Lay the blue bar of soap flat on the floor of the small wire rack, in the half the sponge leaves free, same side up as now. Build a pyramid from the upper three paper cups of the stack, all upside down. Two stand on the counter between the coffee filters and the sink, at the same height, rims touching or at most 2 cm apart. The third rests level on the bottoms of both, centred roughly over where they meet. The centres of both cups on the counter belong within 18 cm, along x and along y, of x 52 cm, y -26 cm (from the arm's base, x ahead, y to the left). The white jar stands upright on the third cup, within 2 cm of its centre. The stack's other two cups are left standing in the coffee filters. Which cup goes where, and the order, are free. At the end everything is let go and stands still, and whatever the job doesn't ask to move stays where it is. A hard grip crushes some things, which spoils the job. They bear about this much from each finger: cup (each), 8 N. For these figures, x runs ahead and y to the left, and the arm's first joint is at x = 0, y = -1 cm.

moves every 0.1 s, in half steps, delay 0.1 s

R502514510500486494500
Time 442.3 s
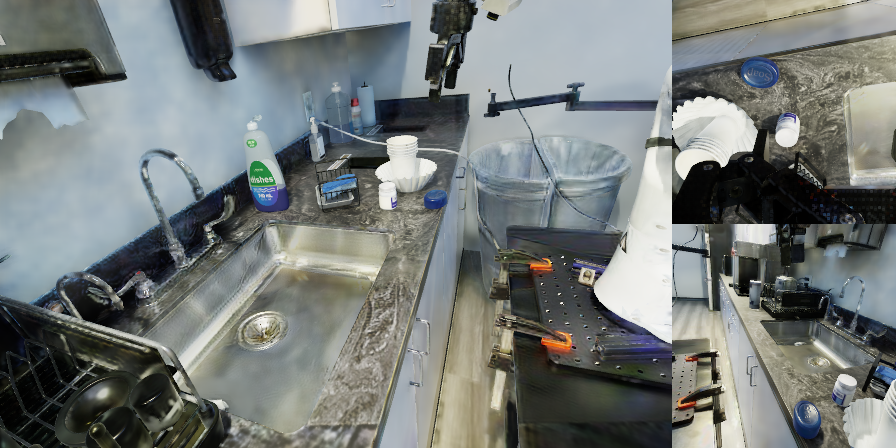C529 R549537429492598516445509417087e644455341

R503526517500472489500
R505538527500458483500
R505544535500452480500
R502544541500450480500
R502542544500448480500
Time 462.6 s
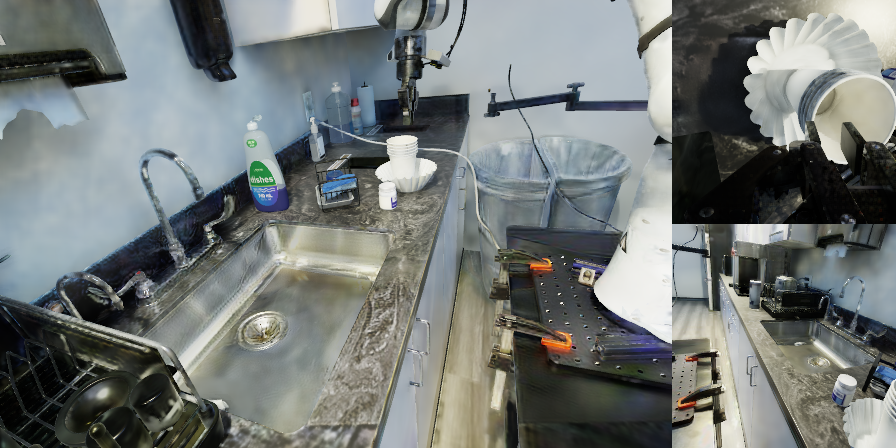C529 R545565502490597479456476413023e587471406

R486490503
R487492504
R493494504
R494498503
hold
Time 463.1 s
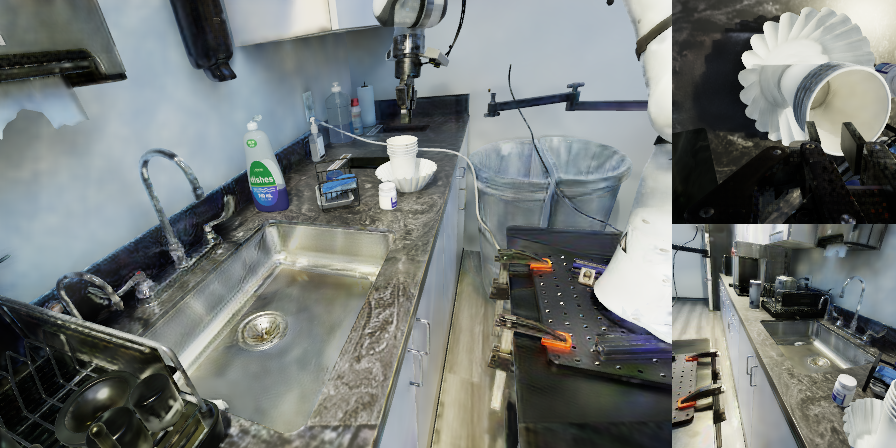C529 R544563503488596476456473414023e586473407

hold
hold
hold
hold
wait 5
R501522499500498500500
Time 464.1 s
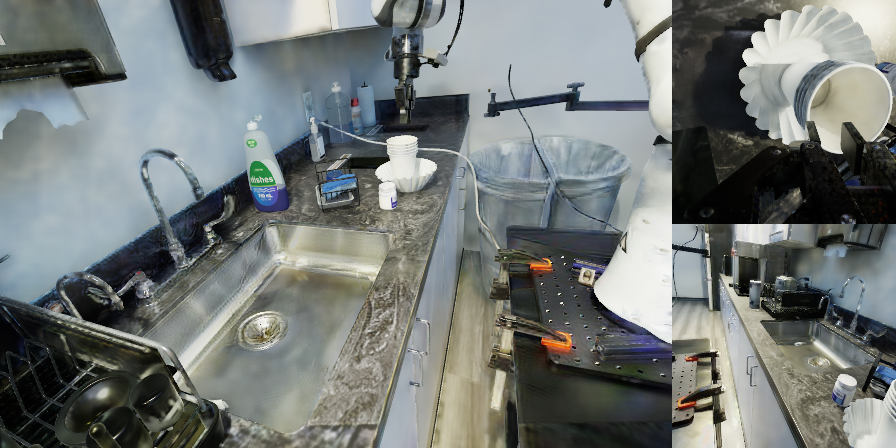C529 R543564503489596476457474414023e586473407

R501540499500496500500
R503554500500494500500
R500552503
R499548507
R496542507
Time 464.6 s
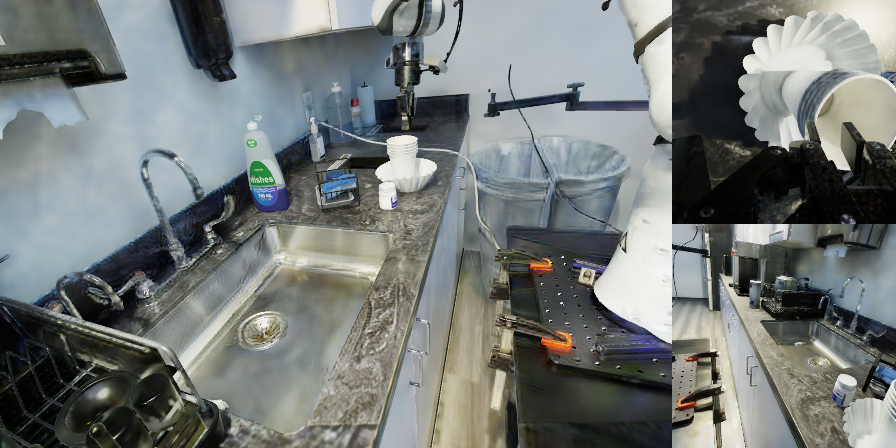C529 R544569502490596474459473413023e585475408

R496536507
R494532506
R494528506
R492526506
R492526506
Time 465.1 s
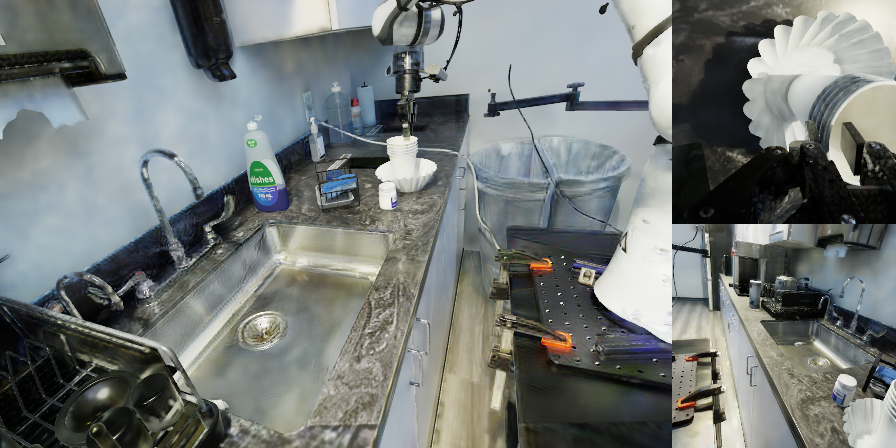C529 R545574502491596474459473413023e584476409

R492528506
R492522506
R493518504
R493512504
R493510504
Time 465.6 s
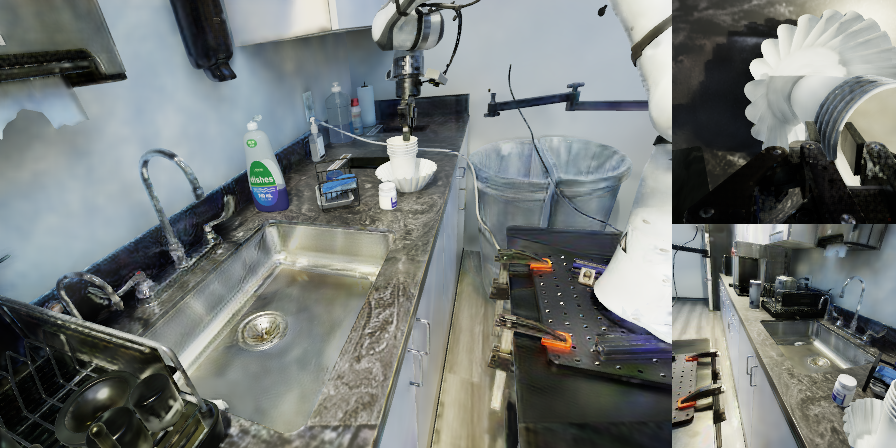C529 R545577502491596474459473413023e584477410

R493508504
R492508503
R493508502
R496504501
hold
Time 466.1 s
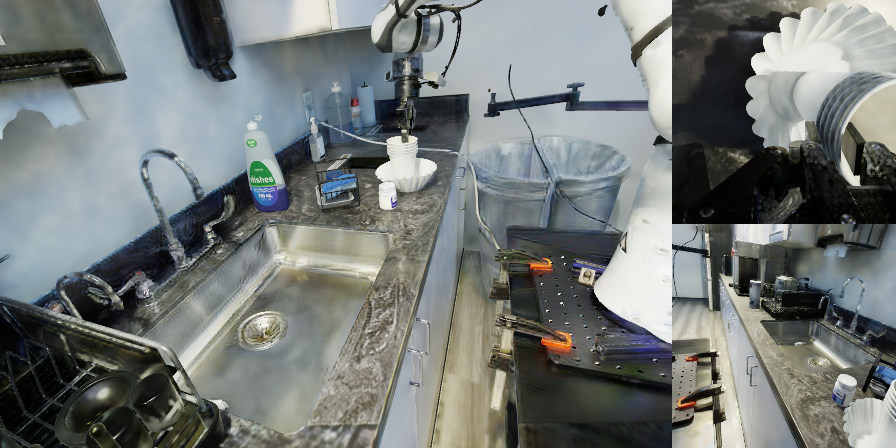C529 R543578503490596476459474412023e583477410

R503496500
R503496500
R501496499
R500496497
R499496496
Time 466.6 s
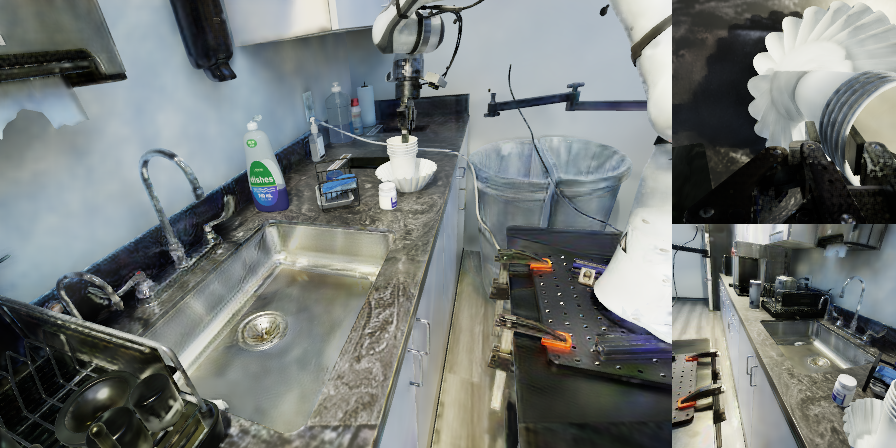C529 R544578503489596476459474413023e584477410

R500496497
R500496497
hold
hold
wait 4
R500500500500500500485
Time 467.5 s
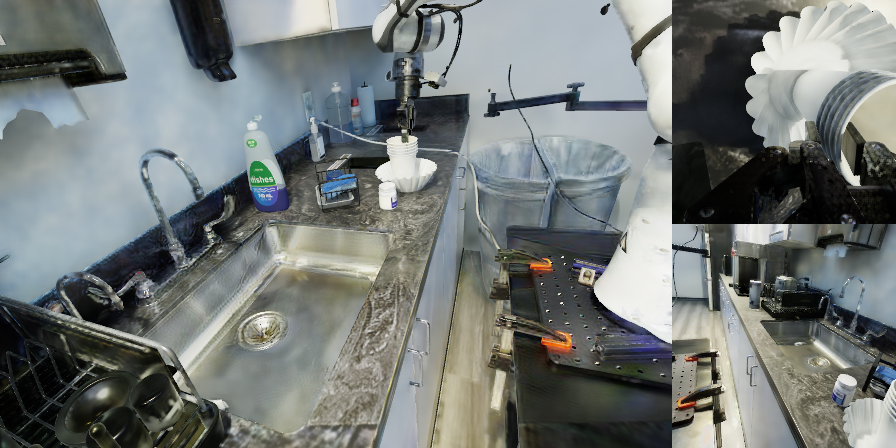C529 R543578503489596476459474413023e584476410

R500500500500498500485
R500500500500500500489
hold
R499500496
R496502490
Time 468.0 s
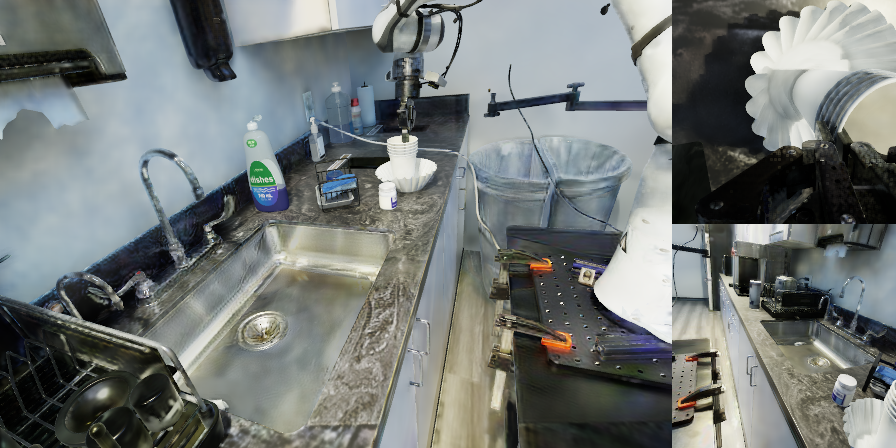C529 R543578503489596476459473413007e584476410

R494500486
R493498485
R494494486
R493492487
R496468490
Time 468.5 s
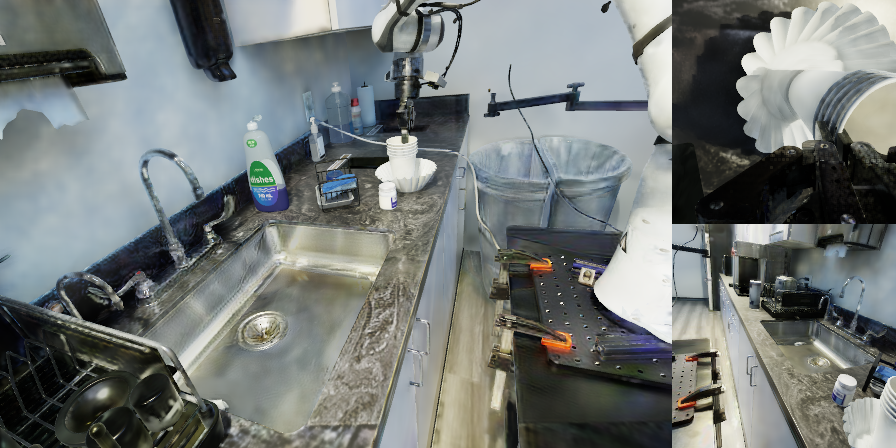C529 R543577501489596475460473413007e584475408

R497446494
R500404497
R503370494
R506344494
R507330498
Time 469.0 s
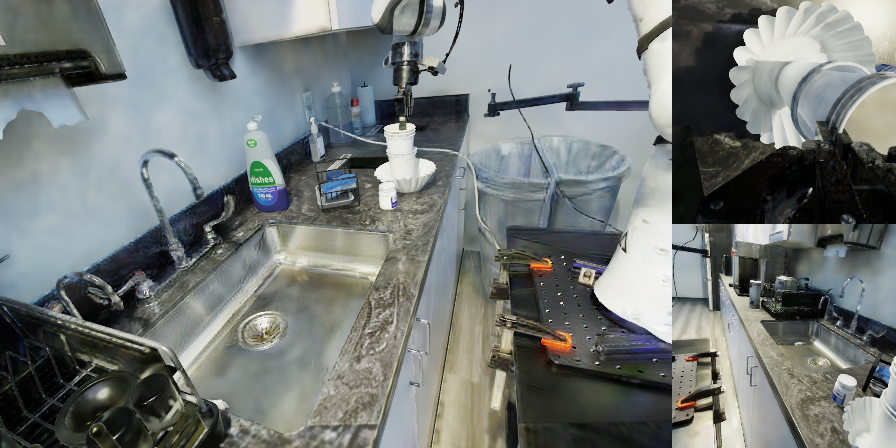C529 R541565500487596476460473412007e586471405

R510378504498502493500
R511432508498502493500
R513480510498502493500
R511506511497500492500
R510510510497500492500
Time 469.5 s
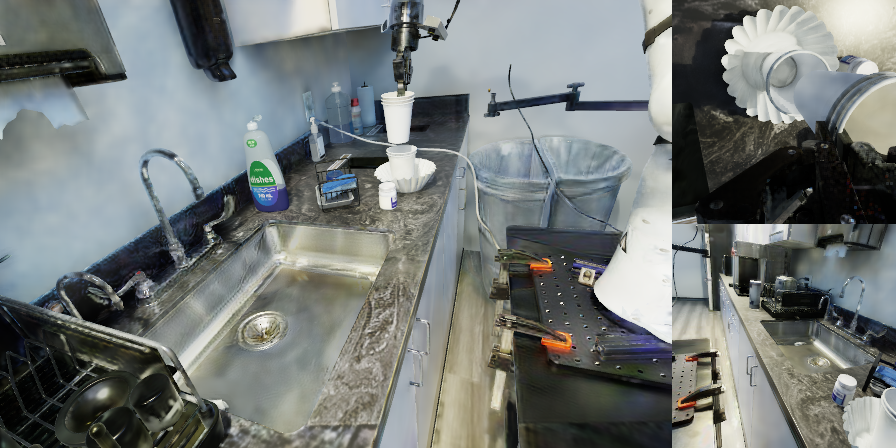C529 R541545499486596477461473412007e589467402

R510508510497500492500
R507506513498502493500
R504502513
R502498510
R500498506
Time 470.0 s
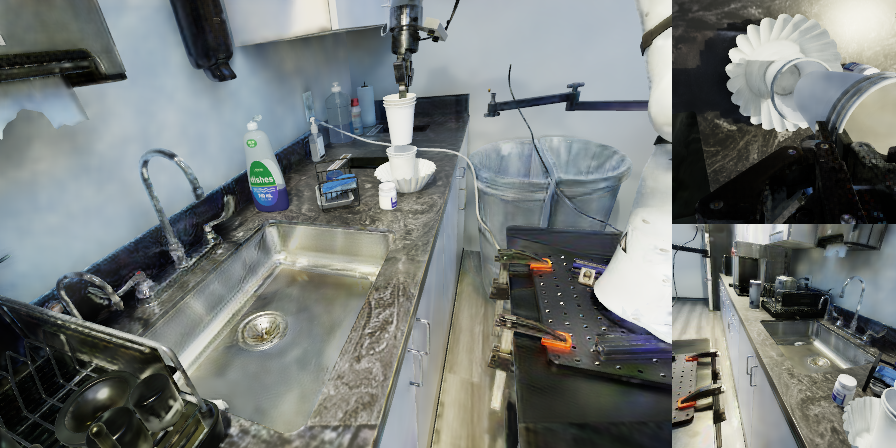C529 R542547499489596476459473413007e588469403

hold
hold
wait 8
R512500470
R525502443
R537502416
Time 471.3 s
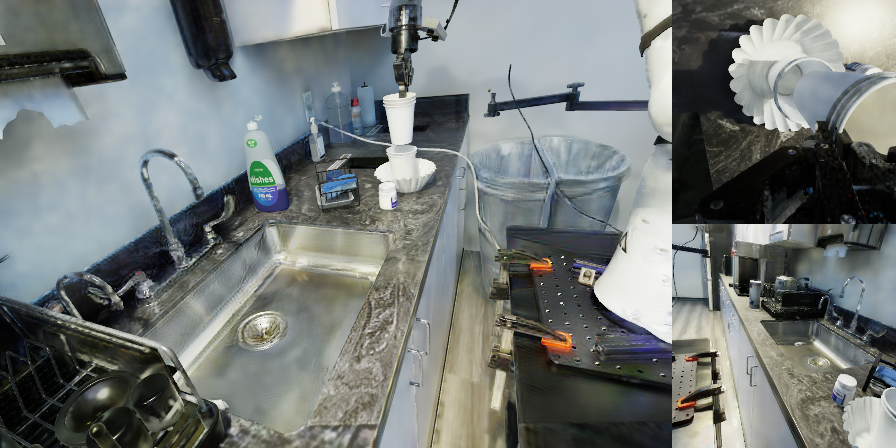C529 R543547499490596475459473413007e589469403

R530498423
R530496415504502504500
R534500408504504504500
R538504398506504503500
R530504415506504503500
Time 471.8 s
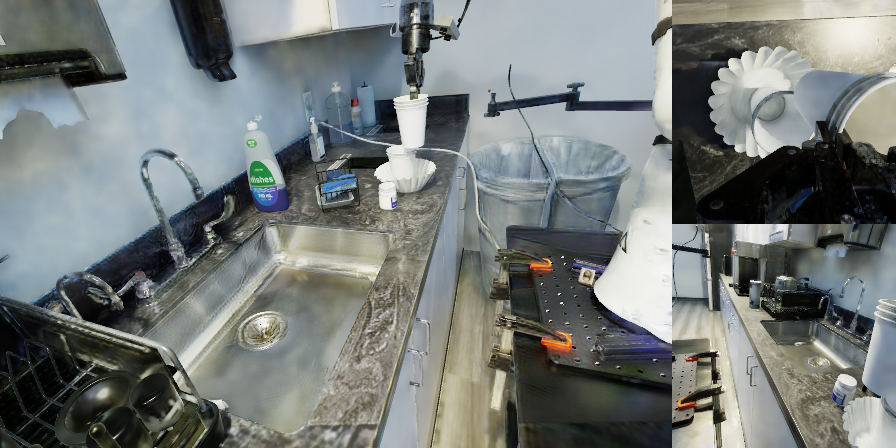C529 R549547488490596474458472414007e594461394

R530514415506504503500
R530528415507504504500
R534540410507504504500
R527562426507502504500
R519578446509502503500
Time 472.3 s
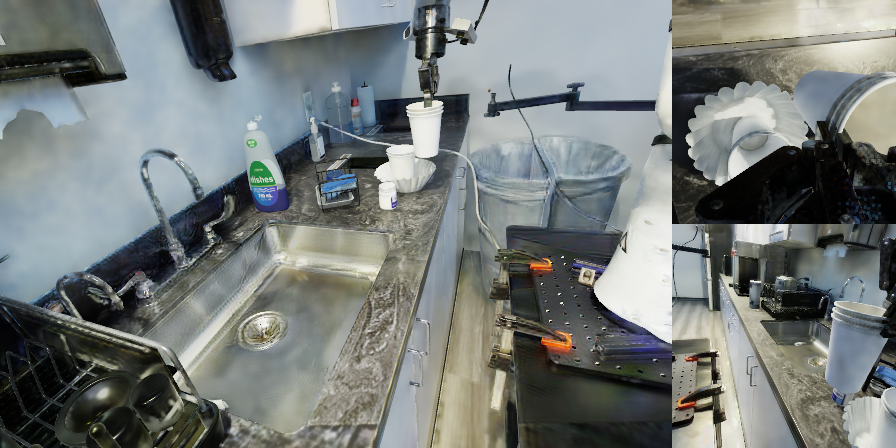C529 R555551475490596474456473414007e601454384

R509590464509500503500
R504572479507500501500
R500574486507498501500
R499578496507498501500
R496592501510498501500
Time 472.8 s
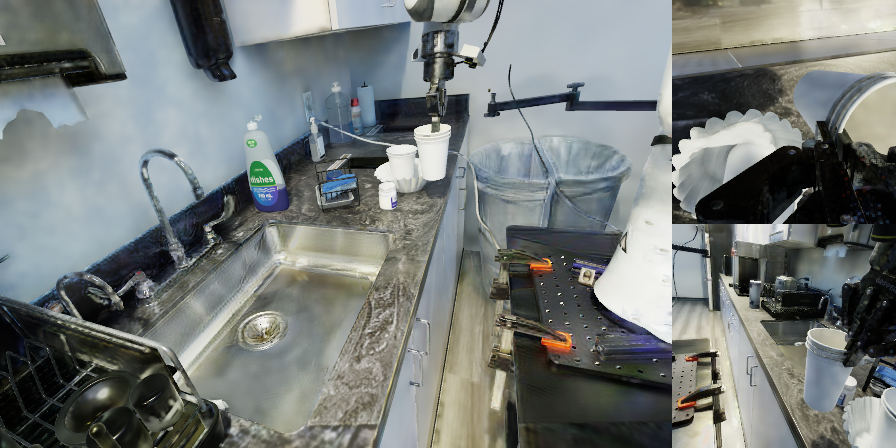C529 R557565469490597476455474415007e603453381

R494578503507496501500
R490570499509496503500
R487558499509496503500
R483548495511498503500
R481540490513498501500
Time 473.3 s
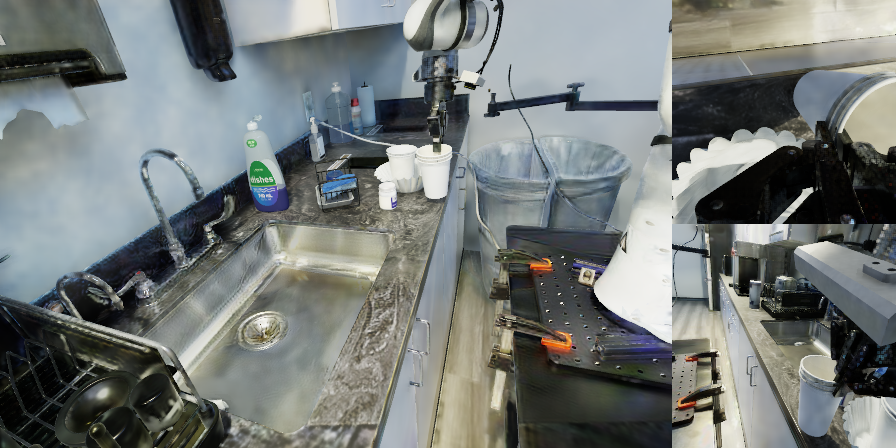C529 R558578469493598479454478414007e599454384

R480522483520498497500
R480506478525498494500
R478490468532498490500
R475478457537500488500
R474472444544500487500
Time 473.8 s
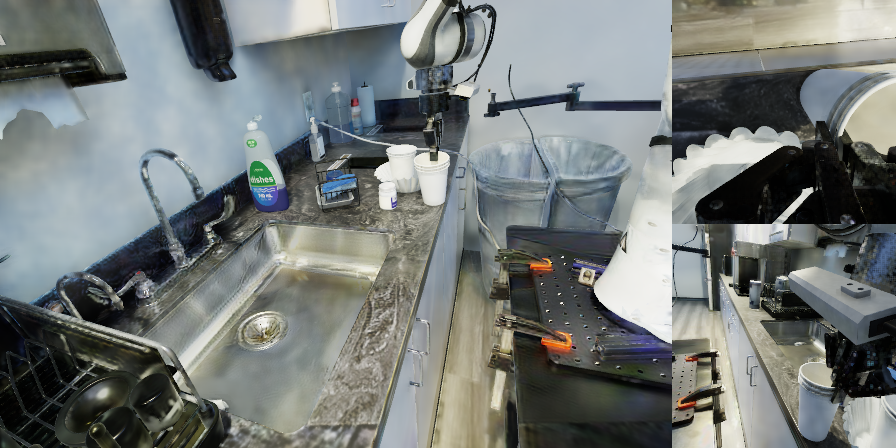C529 R556582468499600491455492411007e599454382

R472472434549500484500
R471476427552498484500
R469480423552498484500
R468486424552498486500
R469492426551498485500
